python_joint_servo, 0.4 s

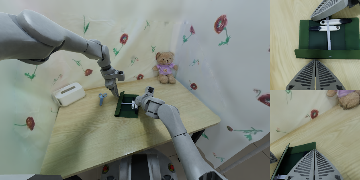R joints -70 4 -18 -108 40 -44 -38, 479 -10 18, 79 17 -59, -7 -92 -37, 0. L joints -30 15 145 -51 -59 7 -56, 489 152 35, 4 -15 -99, -99 9 -5, 0. Base. Camera -113 24 578, 78 -1 -63, -1 -100 -1
right.servo_j([-1.230, 0.065, -0.314, -1.890, 0.698, -0.765, -0.657])
right.gripper.move(0.000)
left.servo_j([-0.531, 0.258, 2.523, -0.891, -1.035, 0.119, -0.975])
left.gripper.move(0.000)
base.move(0.000, 0.000, 0.000)

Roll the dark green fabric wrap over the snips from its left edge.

right.servo_j([-1.228, 0.067, -0.313, -1.882, 0.700, -0.775, -0.663])
left.servo_j([-0.495, 0.196, 2.526, -0.814, -1.023, 0.151, -0.997])
